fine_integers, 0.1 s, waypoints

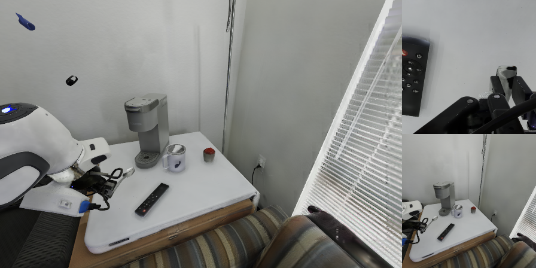R 496 78 87, 35 15 -93, -40 91 -1, 17. Camera 338 -370 500, 76 48 -45, 55 -83 3
49576,7809,8741,-5714,27017,1038,1724

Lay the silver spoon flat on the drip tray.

50672,10485,9086,-2511,27514,499,0
